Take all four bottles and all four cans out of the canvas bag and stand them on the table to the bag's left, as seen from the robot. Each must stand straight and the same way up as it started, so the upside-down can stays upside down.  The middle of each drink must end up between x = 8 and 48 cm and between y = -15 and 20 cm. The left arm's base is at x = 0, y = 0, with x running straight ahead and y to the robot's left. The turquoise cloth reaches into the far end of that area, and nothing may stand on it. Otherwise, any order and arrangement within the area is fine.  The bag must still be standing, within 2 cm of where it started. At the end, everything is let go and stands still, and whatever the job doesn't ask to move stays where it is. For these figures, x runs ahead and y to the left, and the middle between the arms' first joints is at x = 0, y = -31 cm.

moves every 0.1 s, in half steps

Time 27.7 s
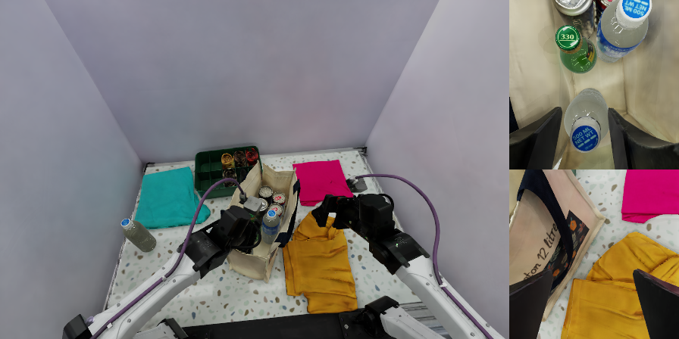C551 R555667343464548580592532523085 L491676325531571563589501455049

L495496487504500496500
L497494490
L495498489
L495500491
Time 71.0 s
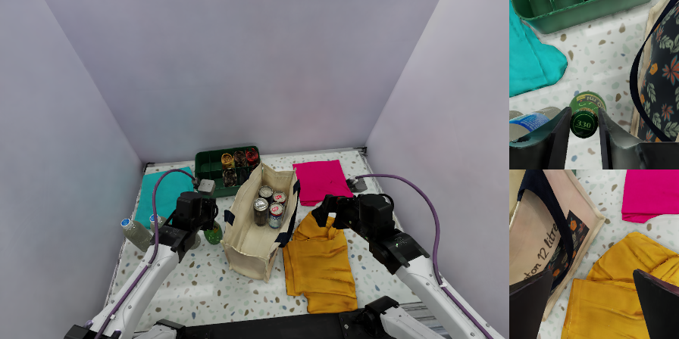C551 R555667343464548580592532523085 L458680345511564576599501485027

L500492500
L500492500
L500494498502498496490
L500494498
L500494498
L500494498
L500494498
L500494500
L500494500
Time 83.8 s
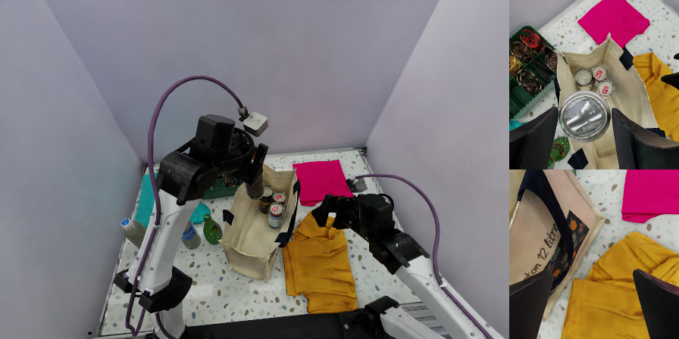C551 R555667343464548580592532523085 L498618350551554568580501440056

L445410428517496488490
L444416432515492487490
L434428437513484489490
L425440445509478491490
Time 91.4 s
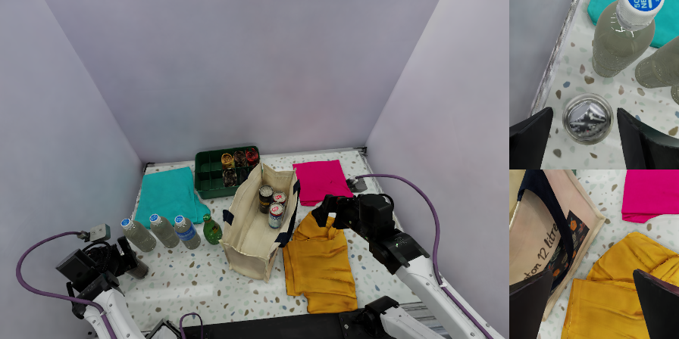C551 R555667343464548580592532523085 L390687311469561573591498541068

L503462492
L507426489
L529408495498504502500
L550416501498506500500
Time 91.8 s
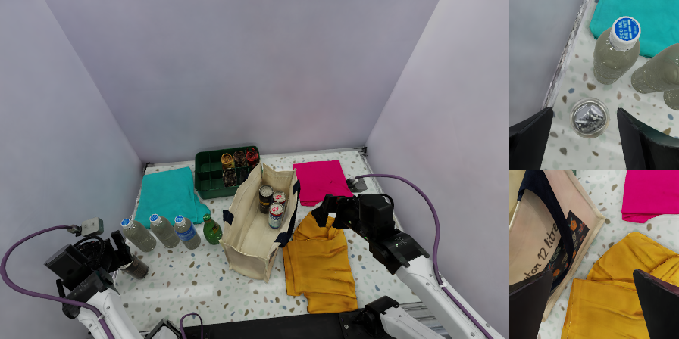C551 R555667343464548580592532523085 L389676312467558574591500541068

L578458507492508495500
L583486510487506491500
L577496511487502493500
L567492512488496495500
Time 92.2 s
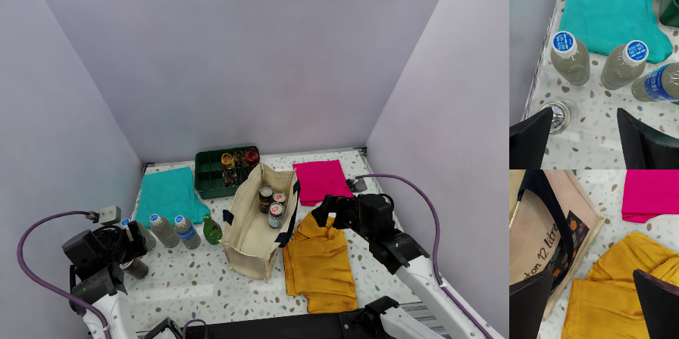C551 R555667343464548580592532523085 L404668317476558578595499530068

L561486514490494497500
L559482516492494499500
L555478517492492501500
L553480517492492501500
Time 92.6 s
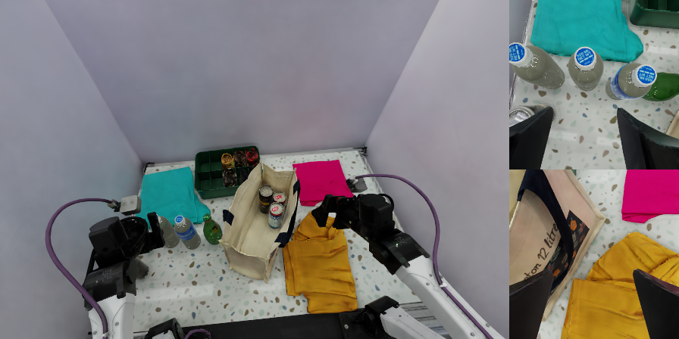C551 R555667343464548580592532523085 L420663322484558580598497522068

L550482519492490503500
L548484521492490503500
L548484523492490503500
L546484525491490505500
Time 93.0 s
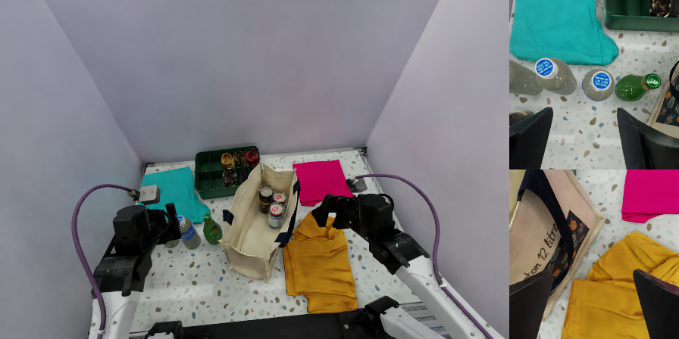C551 R555667343464548580592532523085 L431658326488558581598497517068

L544482526493490505500
L546482527493492507500
L544478526495492508500
L545476528495492508500
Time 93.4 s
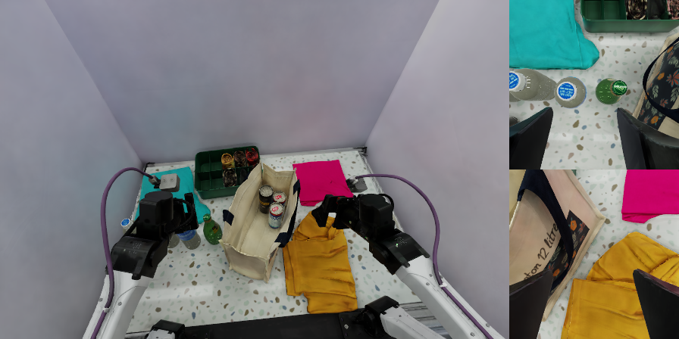C551 R555667343464548580592532523085 L444655332492560580599496513068

L545478528495492508500
L547482529495494508500
L547482529495494510500
L547480531497496510500
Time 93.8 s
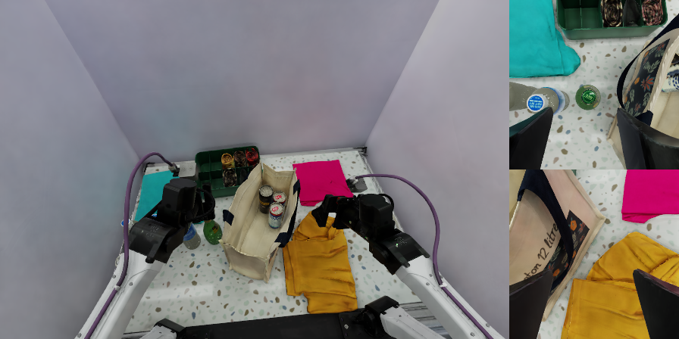C551 R555667343464548580592532523085 L458649338496560580600496508068

L549482533497496510500
L549486533497496510500
L551492533497496510500
L551498533497498512500
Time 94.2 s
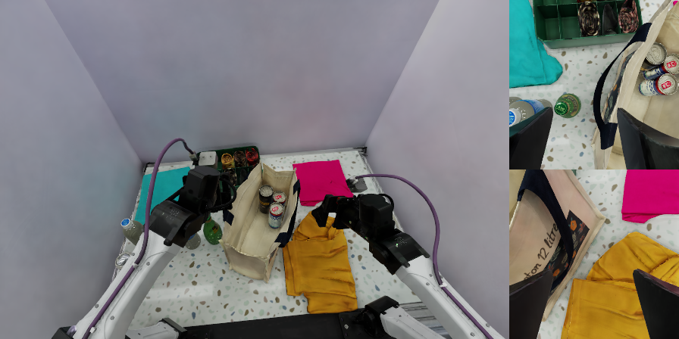C551 R555667343464548580592532523085 L470646344500560580600495503068

L553502533497498512500
L553504535497498512500
L555506537497498512500
L555510537497498512500
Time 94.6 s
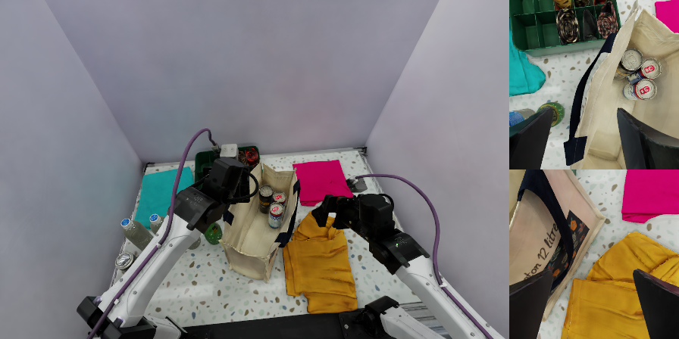C551 R555667343464548580592532523085 L483645350504560580600496498068

L557510538499500512500
L557512538499500512500
L557510538499500512500
L556510540499500512500
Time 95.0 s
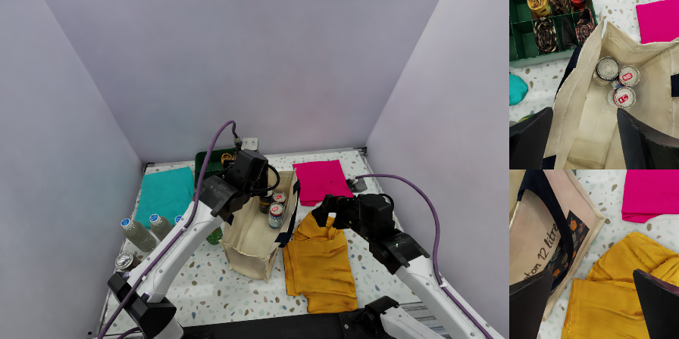C551 R555667343464548580592532523085 L496645356508560580600495493068

L557512538499500512500
L555516537499500512500
L553528537499502512500
L549538539499502514500
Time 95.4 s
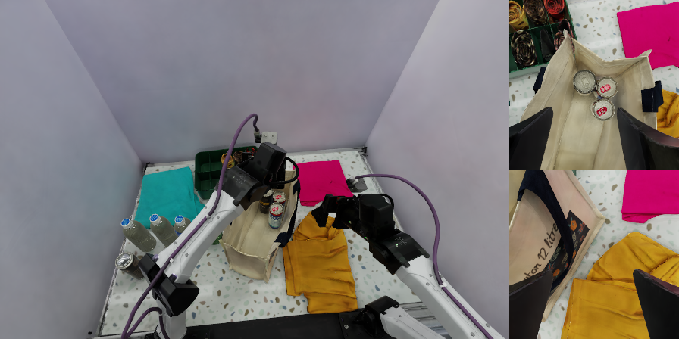C551 R555667343464548580592532523085 L508645361512559580599495489068

L535562535497500514500
L525576535499500514500
L507590529499498512500
L499596530501498510500
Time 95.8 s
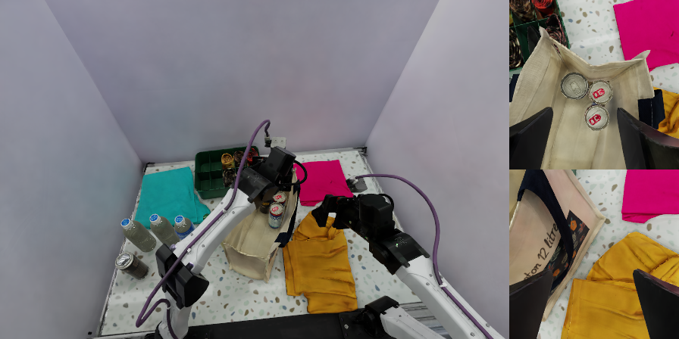C551 R555667343464548580592532523085 L514654365512561578599497487068

L491594531503498508500
L487570533508498505500
L485538533512498501500
L476518536514498501500
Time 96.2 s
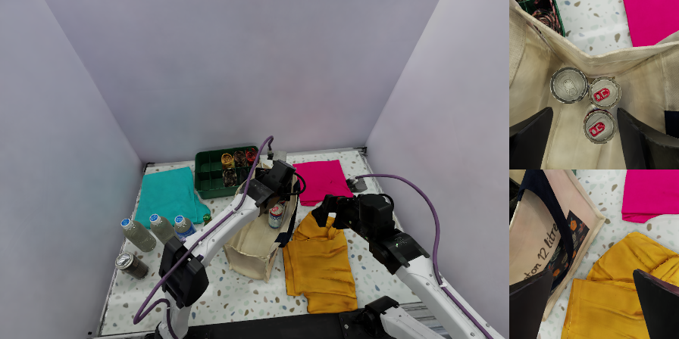C551 R555667343464548580592532523085 L515672367510565575599500487068

L475506534512498501500
L473506530510498503500
L471504525510498503500
L472508521508498505500
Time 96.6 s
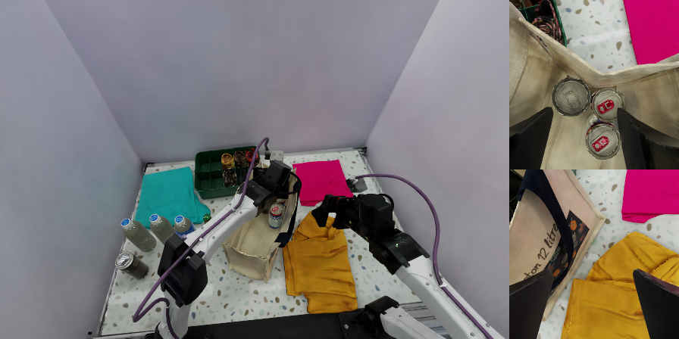C551 R555667343464548580592532523085 L513675371511562577599498487068

L472510515505498507500
L477498514505498507500
L477500514505498507500
L473506513505498507500
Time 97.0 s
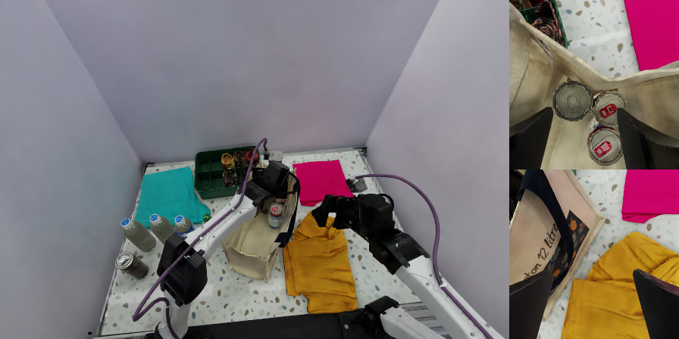C551 R555667343464548580592532523085 L513676372512561578599497487068

L473510513503498508500
L471512511503498508500
L473504509503498508500
L477504508503498508500
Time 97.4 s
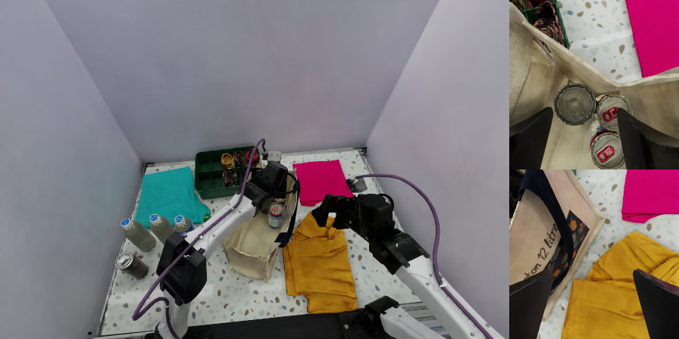C551 R555667343464548580592532523085 L512678373512561578599497487068

L477502506503498508500
L475502506503498508500
L475502506503498508500
L475504506501498508500
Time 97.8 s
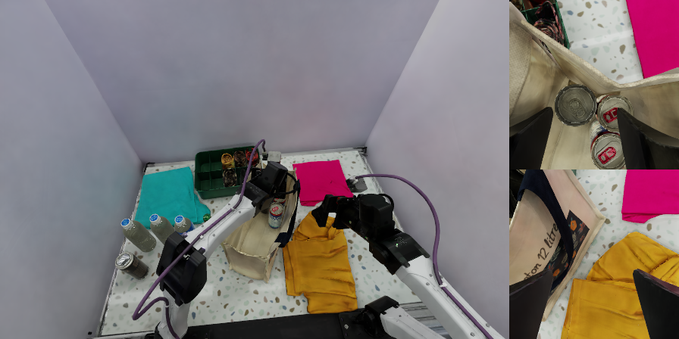C551 R555667343464548580592532523085 L512679373512561578599497487068

L478498504501498508500
L483492504504498504500
L488492501
L490492501
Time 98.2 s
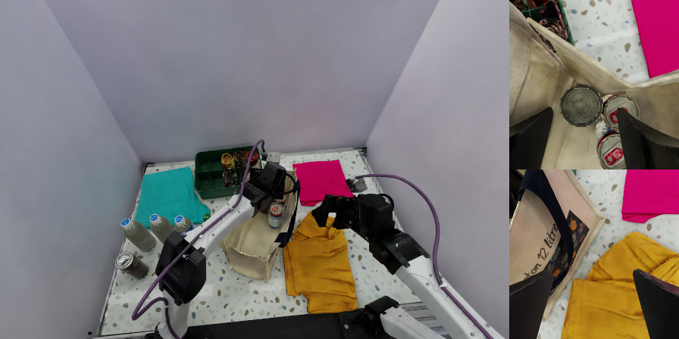C551 R555667343464548580592532523085 L510679373511561578599499486068

L492492501
L494492503
L496496502
L498498502
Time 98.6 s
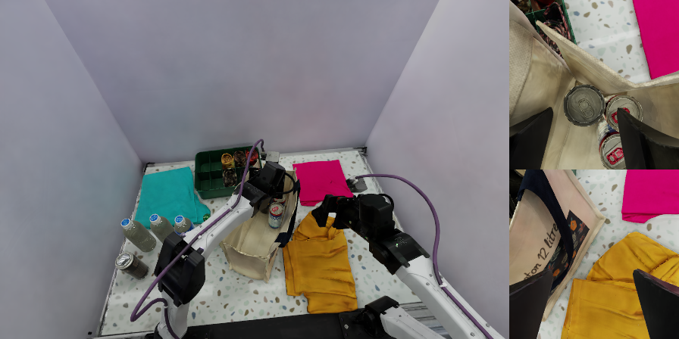C551 R555667343464548580592532523085 L509678374510561579599500487068

hold
hold
hold
L500512504
L501522506
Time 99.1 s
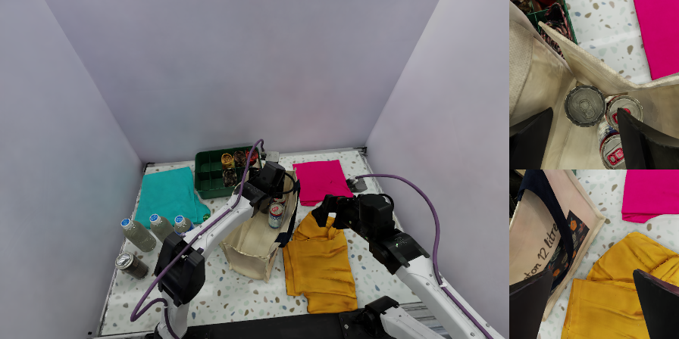C551 R555667343464548580592532523085 L509678374510560579599500487068

L501530508
L501532508
L503532506
L503534506
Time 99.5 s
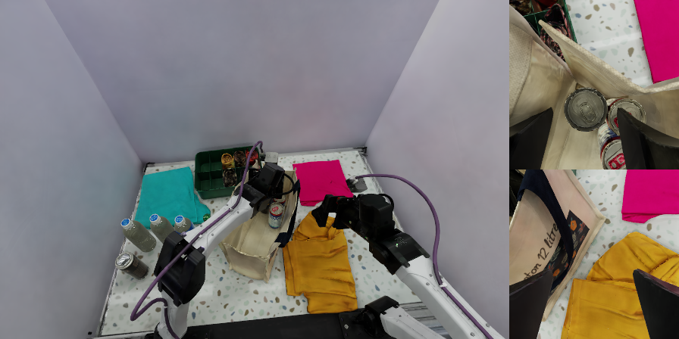C551 R555667343464548580592532523085 L509680375510559580599500488068

L503538506
L501544506
L501542506
L502544504494502503500
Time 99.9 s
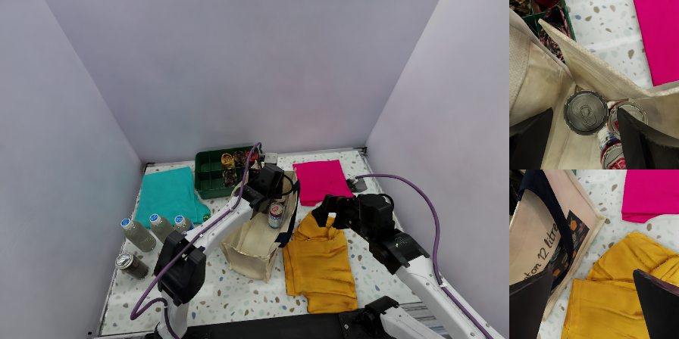C551 R555667343464548580592532523085 L509681375510558581599499488068

L504544504494502503500
L504542502493502505500
L504544502493502505500
L504544500491502505500
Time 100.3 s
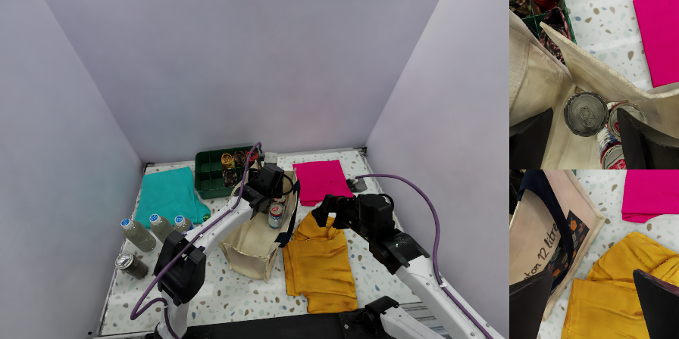C551 R555667343464548580592532523085 L509681376510558581599498488068

L504544500491502505500
L502544500491502505500
L502544500491502505500
L502542500493502505500
L502534500494502503500
L502520498
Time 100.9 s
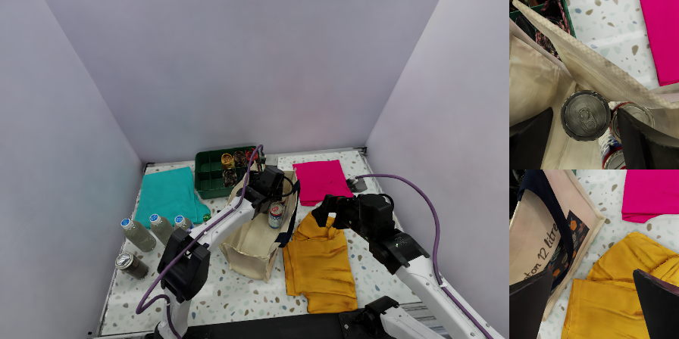C551 R555667343464548580592532523085 L509685376509560580599500488068

L502506498
hold
hold
hold
L502498498500500498490
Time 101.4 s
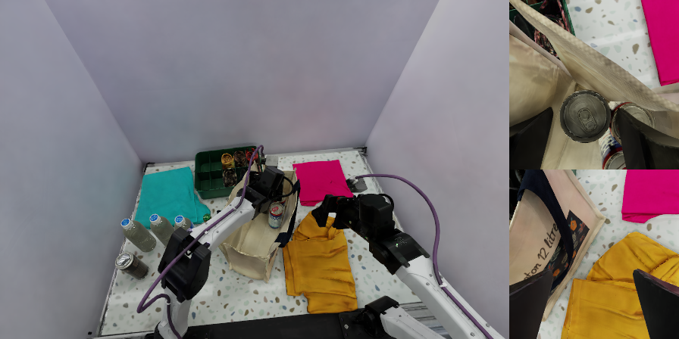C551 R555667343464548580592532523085 L509686376509560579599501488067

L502498498500500500490
L502498498500500500460
L502498498500500500460
L500500498500500500460
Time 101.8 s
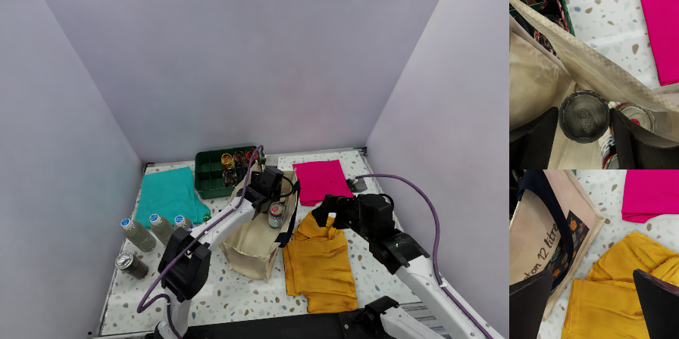C551 R555667343464548580592532523085 L509686376509560579599500488056

L500500498500500500460
L507462511509500495460
L510424521517498490490
L507378511517498490490
L504332500517498490490
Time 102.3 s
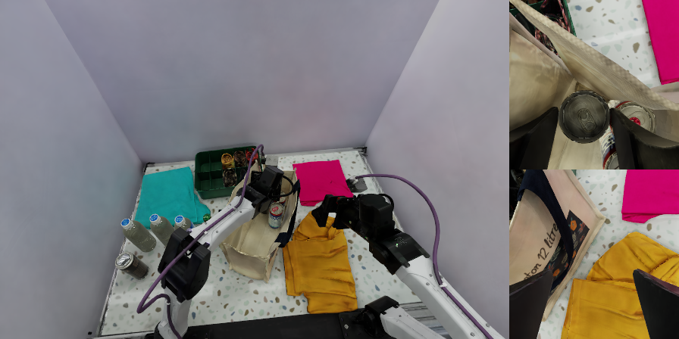C551 R555667343464548580592532523085 L509686376509561579599501488056

L506336503519498488490
L503314490521500486490
L501354486519500488490
L495328467517500490490
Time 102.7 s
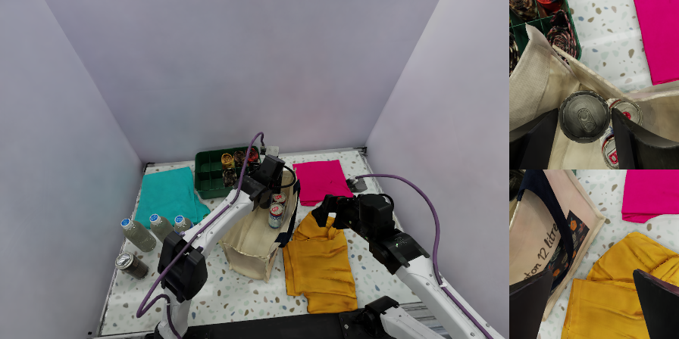C551 R555667343464548580592532523085 L508673375508562578599502488056

L498340476519500486490
L500352484522498484490
L502330476524508484490
L504352478521508486490
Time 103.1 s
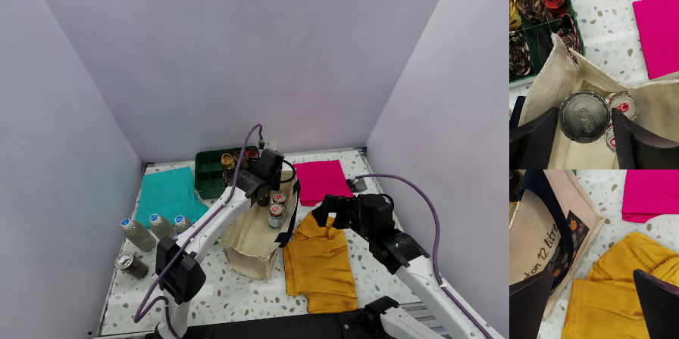C551 R555667343464548580592532523085 L507666373508562578599502488056

L507316469521518486490
L508340475521516486490
L509328465521528488490
L514332463521540488490
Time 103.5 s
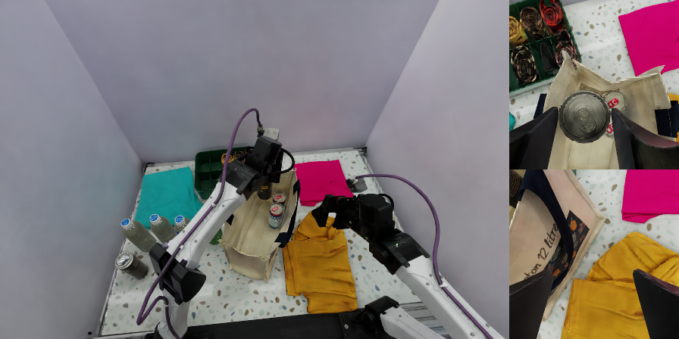C551 R555667343464548580592532523085 L507648370517559579598500479056

L511330451523550490490
L514362463521540490490
L509378465521542492490
L502382456525544492490
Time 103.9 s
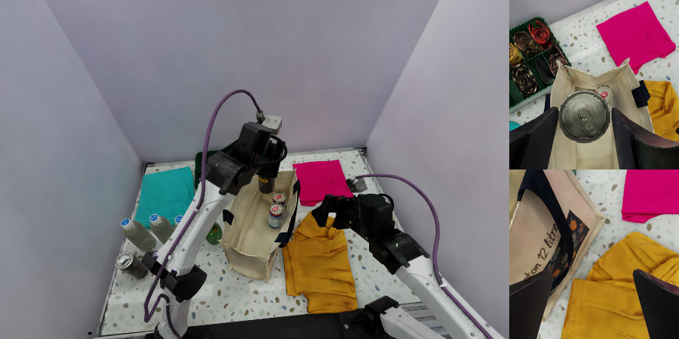C551 R555667343464548580592532523085 L508631364533554577592499461056

L503368452531550487490
L495360443536552483490
L497362449534540481490
L494342441541540476490
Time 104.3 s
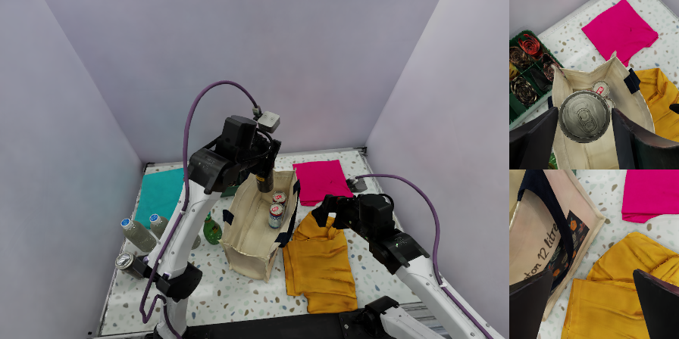C551 R555667343464548580592532523085 L507626361546553571584499446056

L499360452536530477490
L485368444534524479490
L468368439532516481490
L450380433527506487490
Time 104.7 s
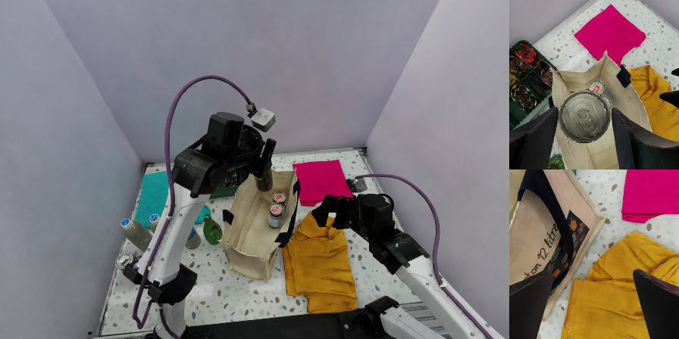C551 R555667343464548580592532523085 L504619356554549569579499439056

L440392432521496488490
L434410433517488492490
L428424435513484495490
L419434440509478495490
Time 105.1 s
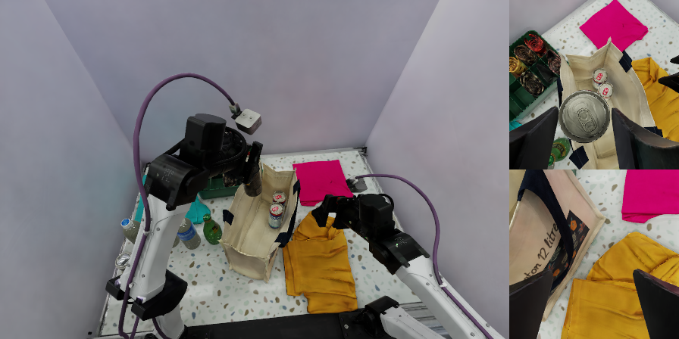C551 R555667343464548580592532523085 L495615348550551570581500442056

L413440443507474495490
L409442443507472495490
L409438439509472493490
L410434437511472491490
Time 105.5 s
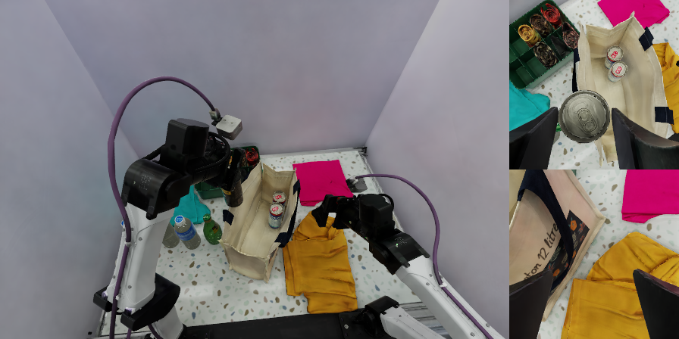C551 R555667343464548580592532523085 L482616342538558572588500453056

L410432435513472491490
L412438435515472491490
L416444438515474491490
L417450440517474492490
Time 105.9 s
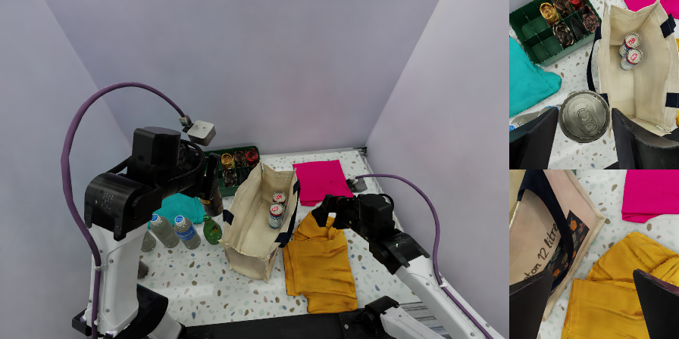C551 R555667343464548580592532523085 L468613334528560575593501464056

L417452442517474492490
L421460448519476492490
L424466453519476492490
L430480459519478494490
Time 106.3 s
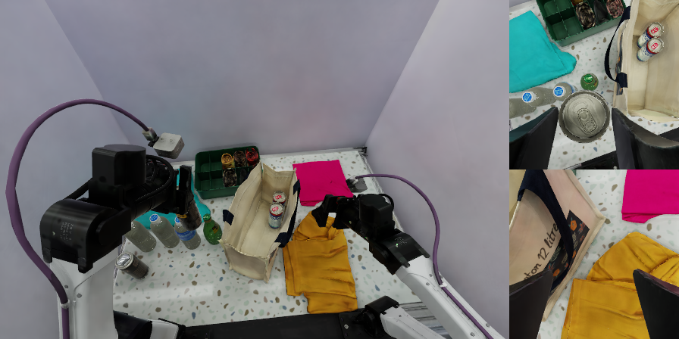C551 R555667343464548580592532523085 L455614326518562577597501477056

L437482470523480494490
L445496485527484495490
L452502497529488495490
L461510510530492497490
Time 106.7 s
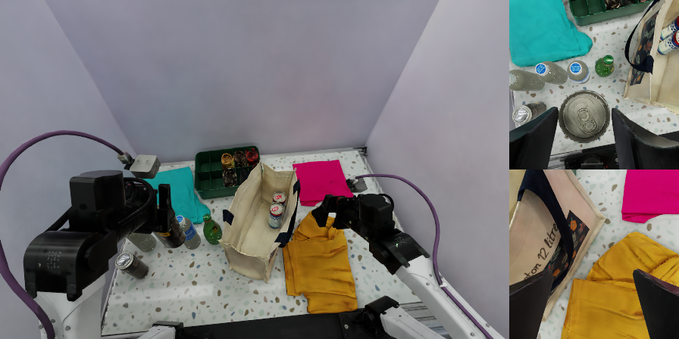C551 R555667343464548580592532523085 L441624317505565576600500493056

L466508519534494499490
L469510527534494499490
L467510529534494501490
L465506529536494501490
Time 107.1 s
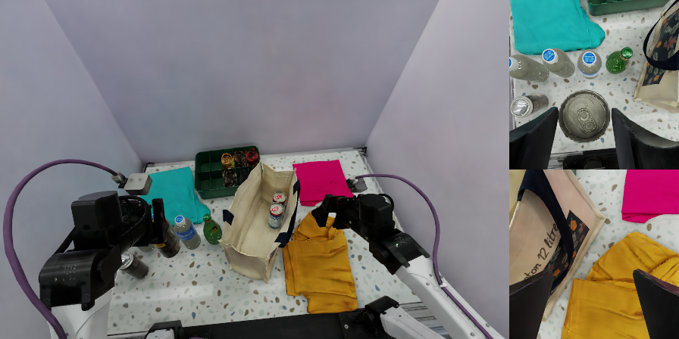C551 R555667343464548580592532523085 L434636315499565576600500502056

L463508531536494503490
L463508529534496505490
L463508531533496507490
L463508531533496507490
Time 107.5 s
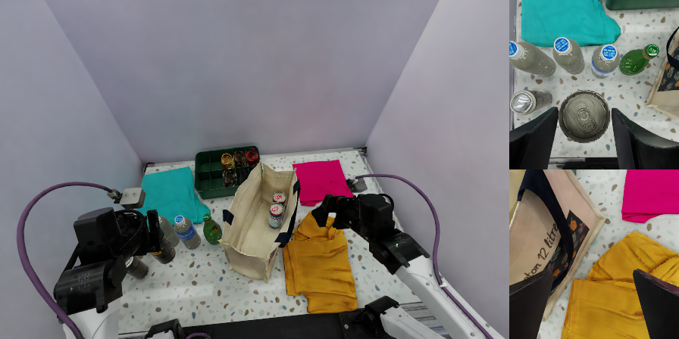C551 R555667343464548580592532523085 L427648314492564576599499511056

L461510530531496509490
L459510530531496509490
L457508530531496511490
L455510532531496511490
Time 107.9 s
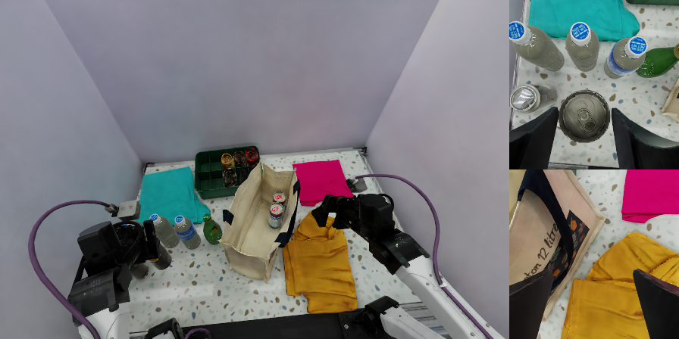C551 R555667343464548580592532523085 L421659313487564575598499518056

L455510532531496511490
L457512534531498513490
L459512534531498515490
L466514537529502515490
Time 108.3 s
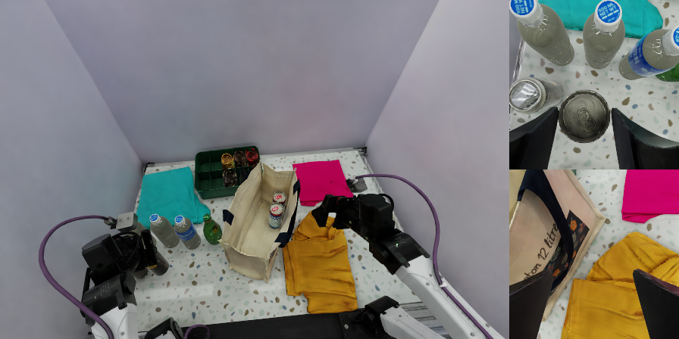C551 R555667343464548580592532523085 L414674311480564574596499526056

L472514538529504515490
L478490540531508515490
L484484541531510515490
L486476543531510515490
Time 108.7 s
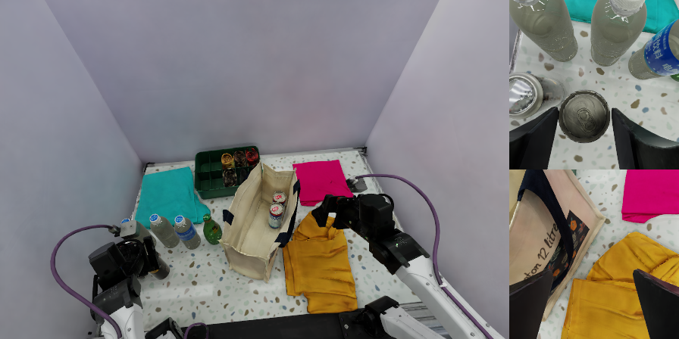C551 R555667343464548580592532523085 L412684311479564574596499528056

L488468543531510517490
L490470537525510512490
L493466533523508512490
L495466530521508510490
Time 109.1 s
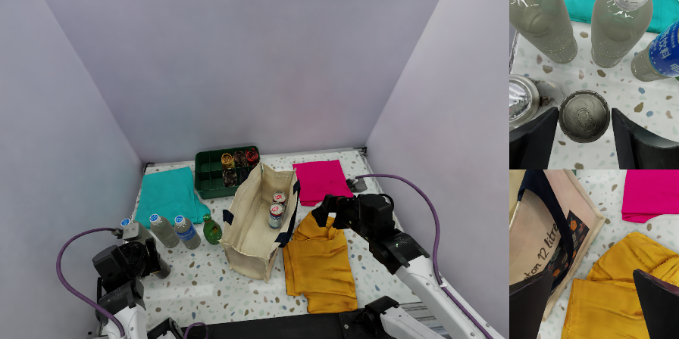C551 R555667343464548580592532523085 L411687312479563575596499527056

L498472526517508508490
L500476520514506505490
L502482516510506503490
L505486515508506503490
L505492511506506501490
L505492511506506501490
L505494511506506501490
L507496509504506500490
L507496509504506500490
L507496509504506500490
L507496509504506500490
L507496509504506500490
L505496509504506500490
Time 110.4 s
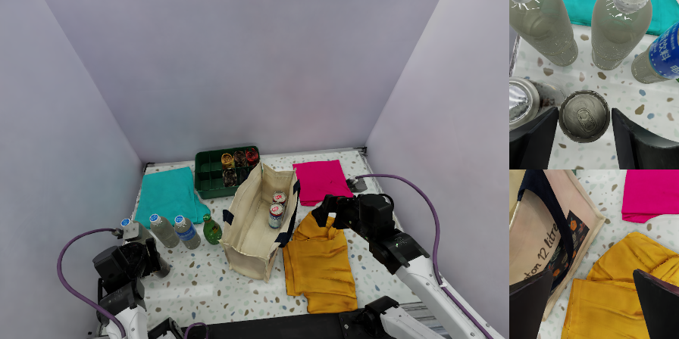C551 R555667343464548580592532523085 L411687312479561576596500527056

L505496509
L503496506
L503494506
L502494504
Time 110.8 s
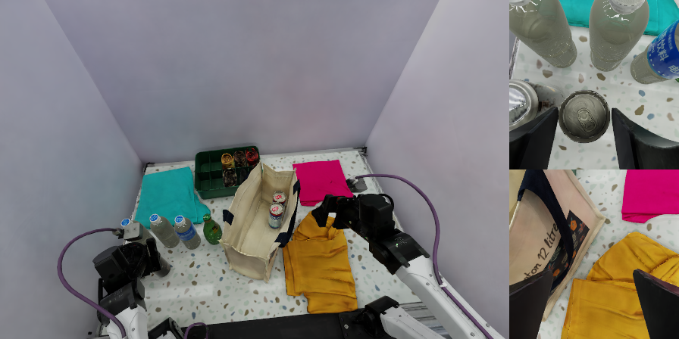C551 R555667343463548580592532523085 L411687313480561577597500525056

L502496504
L502494504
L500494504
L500494502
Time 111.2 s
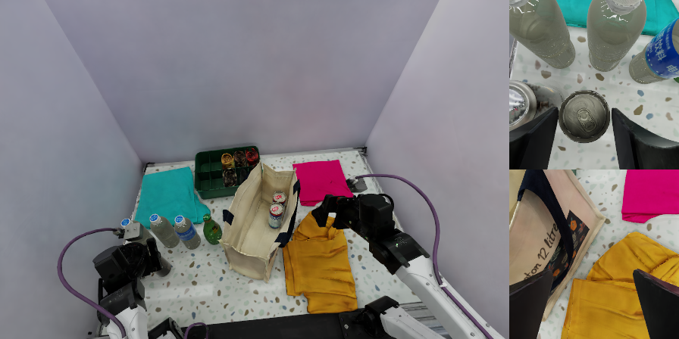C551 R555667343463548580592532523085 L412687313481561577597500524056

L500494502
L498494502
L498496502
L498496502
L498496502
L498494502502498500514
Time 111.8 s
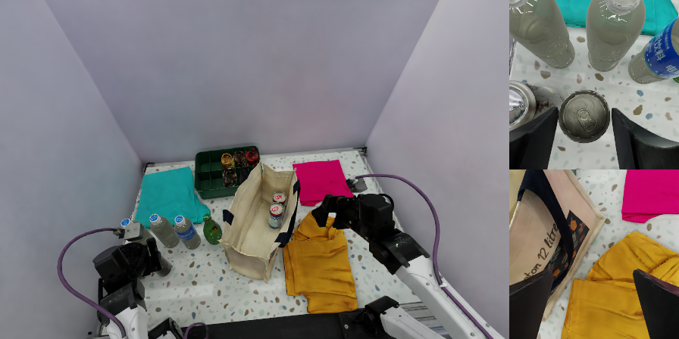C551 R555667343463548580592532523085 L412687313481560577597499524056

L498496502502498500513
L498496502502498500512
L498500498
L505466488
